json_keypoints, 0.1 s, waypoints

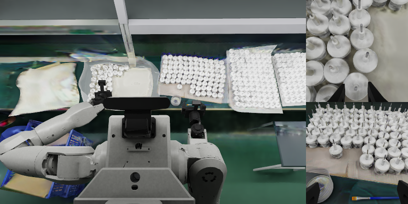R 365 -270 125, 91 -1 -42, -1 -100 0, 89. L 458 259 65, 64 1 -77, 1 -100 -1, 26. Camera -31 -48 1257, 34 1 -94, -1 -100 -1
{"right": {"points": [255.5, -268.6, 174.5, 365.4, -215.8, 124.6, 363.9, -324.6, 124.8]}, "left": {"points": [380.8, 257.6, 157.3, 457.9, 236.3, 65.0, 457.4, 281.9, 65.3]}}

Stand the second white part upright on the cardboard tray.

{"right": {"points": [255.3, -268.4, 174.0, 365.1, -215.0, 124.4, 364.0, -323.9, 124.5]}, "left": {"points": [385.9, 257.4, 151.4, 463.4, 241.7, 59.5, 463.0, 276.0, 59.7]}}
